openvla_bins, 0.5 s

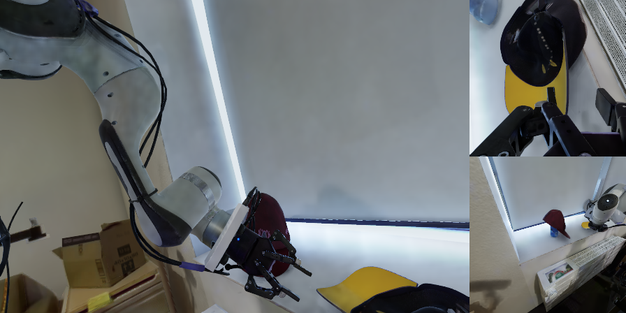R 133 257 469, 83 43 -35, -51 84 -18, 46. Camera 362, -26 -96 1

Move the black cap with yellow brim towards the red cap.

128 127 128 128 128 128 133
